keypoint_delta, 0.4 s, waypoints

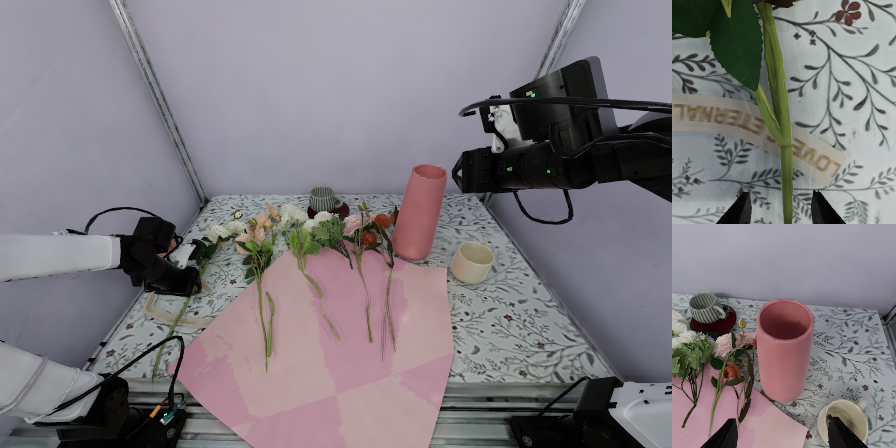R 245 222 407, -8 52 85, 99 -1 10, 55. L -394 548 392, 3 94 33, 99 1 -11, 36. Camera 579, -1 64 77, 100 1 0

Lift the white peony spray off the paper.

L500507496496501501504502498
